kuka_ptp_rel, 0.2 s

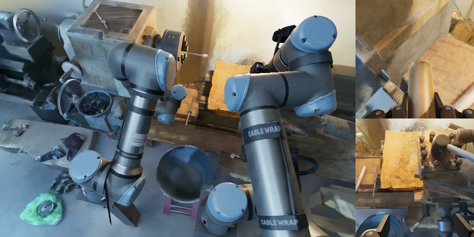R joints -72 -53 -113 -78 81 16, 370 -313 420, 47 -1 -88, 0 -100 2, 88. L joints -99 -135 -119 6 122 -43, 582 165 -75, 40 47 -78, 66 -74 -10, 37. Camera -215 -136 960, 55 13 -83, 24 -97 0

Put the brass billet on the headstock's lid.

L: PTP_REL {A1 -0.61, A2 9.26, A3 -3.91, A4 -5.03, A5 -0.12, A6 0.18}
L: GRIP(0.0)
